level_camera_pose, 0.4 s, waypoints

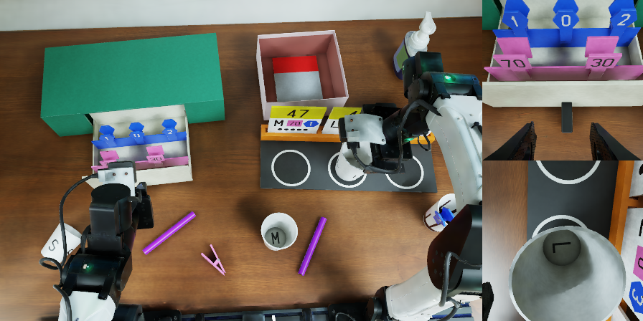R 266 756 316, -25 97 5, -5 -6 100, 97. L -211 769 228, -9 67 73, 99 1 12, 36. Camera 897, 1 93 36, 100 -1 0
R566689329475597505495494600097 L447692307491567573599501512036

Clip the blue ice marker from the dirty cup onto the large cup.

R567684330475596510496488599098 L447692307491568573599501512037
